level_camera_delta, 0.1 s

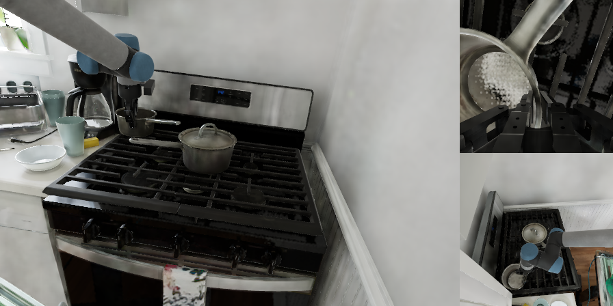R -323 356 954, -2 99 13, 11 13 -99, 8. Camera 506, 4 42 91, 99 -10 0

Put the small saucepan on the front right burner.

R501496500500500500493
